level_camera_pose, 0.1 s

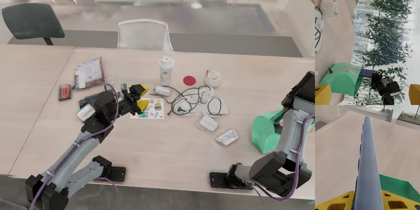R 637 571 408, 83 38 42, 45 -2 -89, 16. L -50 585 410, 80 12 60, 3 -99 16, 69. Camera 912, 0 85 53, 100 0 0
R659643352583538542545498411016 L487646353580512560503401516069

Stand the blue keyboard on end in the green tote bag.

R658644353581539544548499412000 L487646353580512560503401516070
